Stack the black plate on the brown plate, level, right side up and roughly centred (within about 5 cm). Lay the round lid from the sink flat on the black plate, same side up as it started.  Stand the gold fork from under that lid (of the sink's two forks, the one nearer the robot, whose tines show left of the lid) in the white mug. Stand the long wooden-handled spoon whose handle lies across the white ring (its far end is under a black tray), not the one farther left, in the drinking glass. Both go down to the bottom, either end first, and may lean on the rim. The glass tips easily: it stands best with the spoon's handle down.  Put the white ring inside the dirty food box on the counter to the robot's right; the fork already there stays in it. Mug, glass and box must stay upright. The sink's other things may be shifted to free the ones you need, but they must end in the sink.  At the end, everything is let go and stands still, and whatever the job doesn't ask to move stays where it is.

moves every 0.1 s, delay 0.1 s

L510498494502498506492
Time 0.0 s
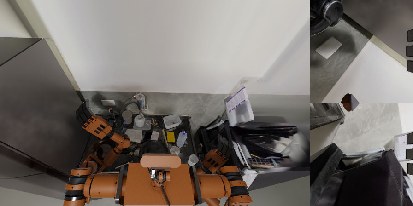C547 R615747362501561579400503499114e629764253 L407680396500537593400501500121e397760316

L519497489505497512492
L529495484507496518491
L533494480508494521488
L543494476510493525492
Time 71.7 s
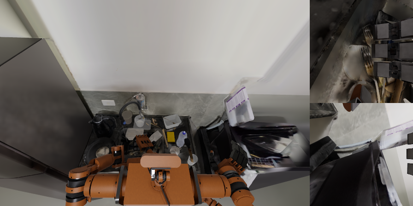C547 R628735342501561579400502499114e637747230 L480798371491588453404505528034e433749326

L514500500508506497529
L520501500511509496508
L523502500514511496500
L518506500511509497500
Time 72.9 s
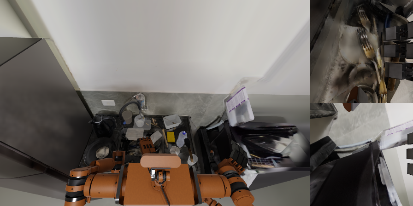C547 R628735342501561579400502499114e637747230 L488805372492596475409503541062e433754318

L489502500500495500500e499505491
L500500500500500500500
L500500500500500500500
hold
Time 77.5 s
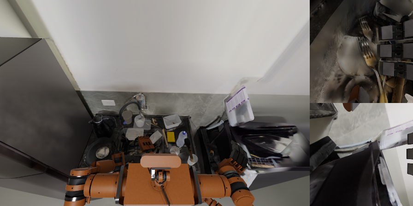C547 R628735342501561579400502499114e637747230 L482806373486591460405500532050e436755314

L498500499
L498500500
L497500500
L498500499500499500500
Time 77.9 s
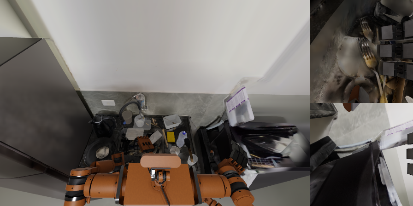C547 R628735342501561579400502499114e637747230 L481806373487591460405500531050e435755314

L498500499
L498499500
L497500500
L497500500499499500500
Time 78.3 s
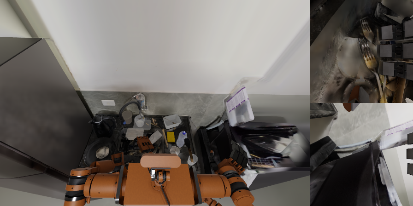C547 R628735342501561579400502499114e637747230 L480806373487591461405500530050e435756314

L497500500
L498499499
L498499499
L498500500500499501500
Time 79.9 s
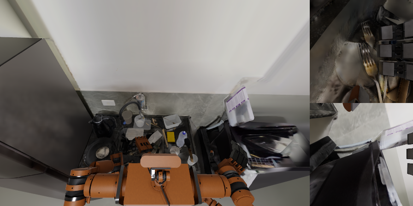C547 R628735342501561579400502499114e637747230 L476806372488591460404500527050e433756314

L497500500
L498500500
L498500500
L498500499499499500500
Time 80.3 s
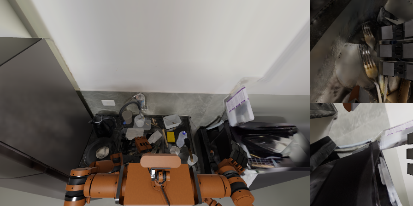C547 R628735342501561579400502499114e637747230 L475806372489591460404500526050e432757314

L497500499
L497500500
L497500500500499501500
L498500499
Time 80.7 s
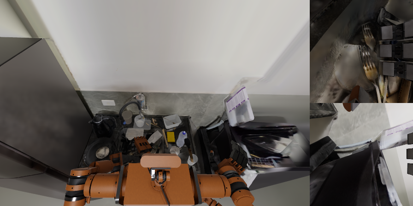C547 R628735342501561579400502499114e637747230 L474806372489591459403500525050e432757314

L497500499
L498499500
L498499500
L498500500500499500500
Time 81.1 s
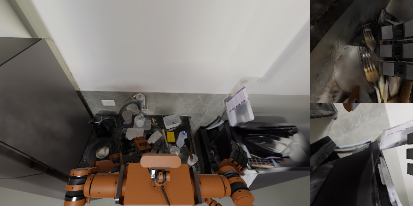C547 R628735342501561579400502499114e637747230 L473806371489591459403500524050e431757314

L497500500
L497500499
L498500499499499500500
L498500500
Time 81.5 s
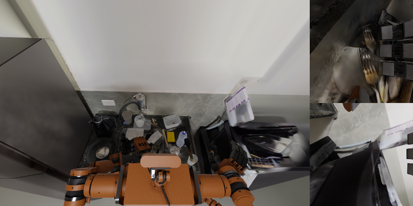C547 R628735342501561579400502499114e637747230 L472806371490591459403500523050e431757314

L498500500
L498499500
L498499499500499500500
L497500500
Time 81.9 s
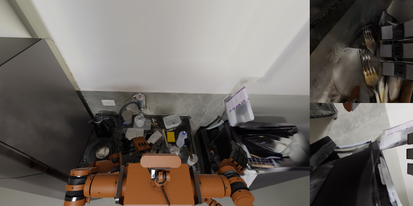C547 R628735342501561579400502499114e637747230 L472806371490591459403500523050e431757314

L497500500
L497500499
L498500499500499500500
L498500500
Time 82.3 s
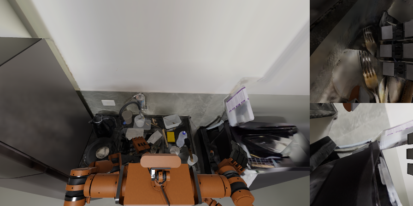C547 R628735342501561579400502499114e637747230 L470806371491591459402500521050e430758314

L498499500
L498499500
L498500500499499500500
L498500499
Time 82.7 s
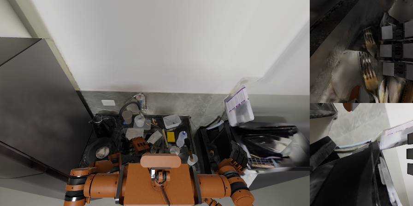C547 R628735342501561579400502499114e637747230 L470806371491591459402500521050e429758314

L497500499
L497500500
L498500500500499501500
hold
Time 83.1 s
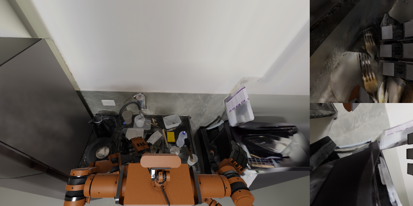C547 R628735342501561579400502499114e637747230 L469807371491591459402500520050e429758314

hold
hold
hold
L499497498499500500481
L498495497499499499481
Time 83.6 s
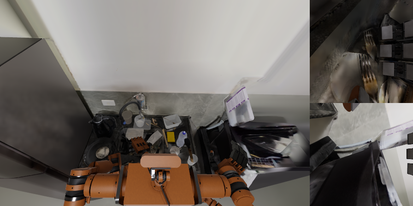C547 R628735342501561579400502499114e637747230 L468806370491591459402499519038e429758314

L498492496498499499500
L497491494498499500500
L498492495498499499500
L498493496
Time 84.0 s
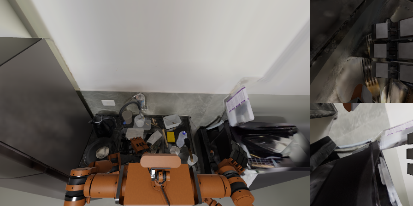C547 R628735342501561579400502499114e637747230 L468804368493589456402501518030e428758314

L498496498
hold
hold
hold
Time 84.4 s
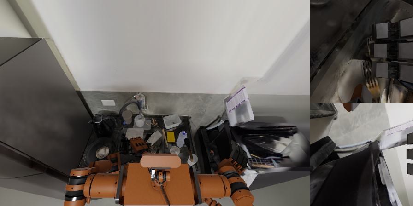C547 R628735342501561579400502499114e637747230 L467802367493589455402502518031e428757315

hold
L502501500e502498503
L504502498499500498500e501494510
L506503496497500496500e498490520
L504504495496500497500e497485527
L499503494496499498500e496481531
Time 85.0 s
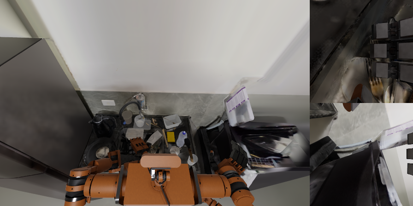C547 R628735342501561579400502499114e637747230 L469803366497588453402506517031e427755320

L492501493497498499500e495478533
L485499494497498502500e494477532
L482498496497497503500e495478527
L482497497498497503500e496482521
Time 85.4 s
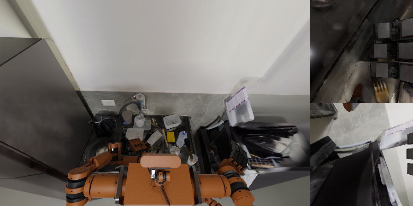C547 R628735342501561579400502499114e637747230 L466804363499586449401508514031e425746333

L487497499499498503500e498488513
L494499499e500495505
hold
hold
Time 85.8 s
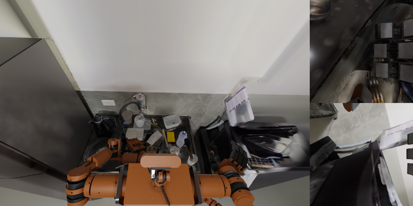C547 R628735342501561579400502499114e637747230 L461803363498585448401505511031e424742338

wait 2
L500503498498502503500
L501505497497504506500
L501507498497504506500
L501508497497503505500
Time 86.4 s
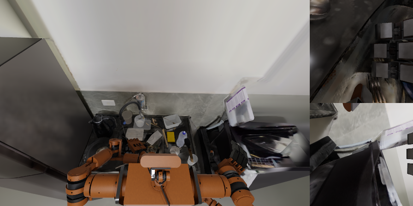C547 R628735342501561579400502499114e637747230 L461805362490583445401498515031e426742337

L501508498498501503500e503509490
L501507499e500511489
L501506499
L500505499
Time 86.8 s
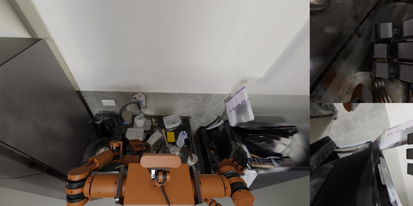C547 R628735342501561579400502499114e637747230 L461808362486582444402495517031e427744334

L500503499
hold
hold
hold
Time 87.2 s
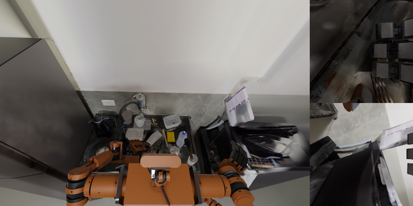C547 R628735342501561579400502499114e637747230 L461808361487582444402495517030e427745334

L502501501500501500500
L502501501
L503501501501504498500
L504500500502506497500
L503500499502506498500e491508494
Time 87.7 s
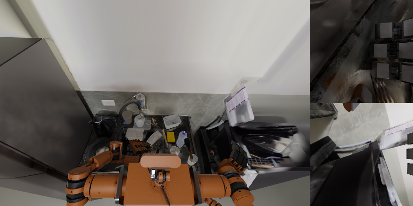C547 R628735342501561579400502499114e637747230 L462808361486583445402497521030e426746333

L503500499502505499500e492509493
L502501499501503499500
hold
hold
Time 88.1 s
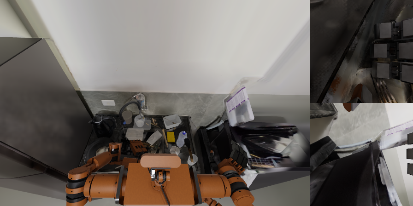C547 R628735342501561579400502499114e637747230 L463808361484584447403498526031e424747332

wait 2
L500500501500502499500
L499500500500503499500
L498500500500505499500
L499500500500506499500
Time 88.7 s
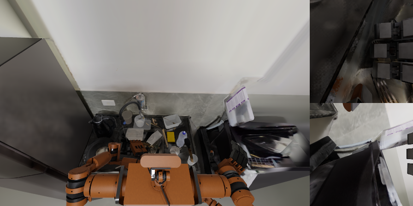C547 R628735342501561579400502499114e637747230 L463809361483584448404499529030e422748332

L498500500499506498500e486505498
L498500500499507498500e484505498
L498500500500506499500
L499500500500504499500
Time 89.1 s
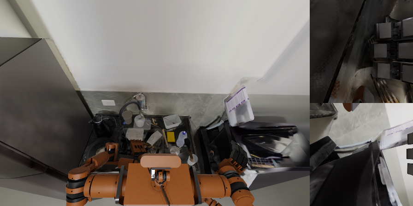C547 R628735342501561579400502499114e637747230 L463808362481584449407502537030e417749332

hold
hold
hold
hold
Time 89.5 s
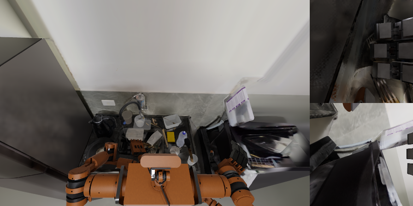C547 R628735342501561579400502499114e637747230 L463808362481585450408503540031e415749333

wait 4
L496500499499500501500
L493500499499499502500
L492498499499498503500
L493496499499498503500
L497495500499497502500
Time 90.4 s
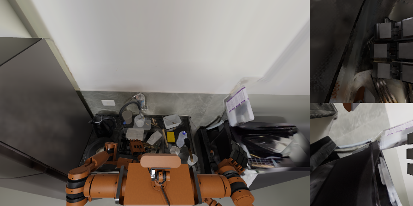C547 R628735342501561579400502499114e637747230 L461808362480584449407501538031e416748333

L499494500499495502500
L501496501499489504500
L503499502499484505500e529503488
L503503502499488503500e521505487
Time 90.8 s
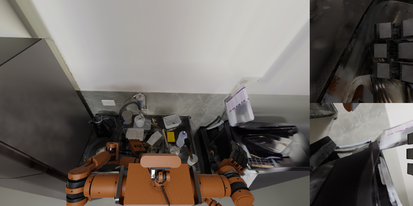C547 R628735342501561579400502499114e637747230 L460807362483581444403495523031e421748332

L502506500500493502500
L500505500
L500504500500501500500
L499502500500504499500
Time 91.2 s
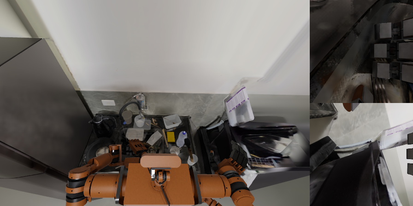C547 R628735342501561579400502499114e637747230 L460808362485581443402493516031e426749329

L499500499500506498500
L499500499501507498500e484507496
L498500499501508498500e483508495
L498501498500509498500
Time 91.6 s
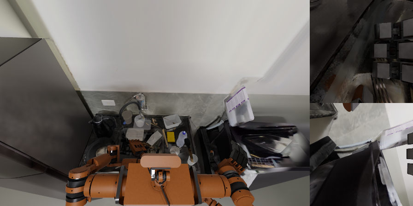C547 R628735342501561579400502499114e637747230 L460808362483582445403496524031e422751328

L498500499500509498500
L498500499501507498500
L498500499501506499500
L499500499500504500500
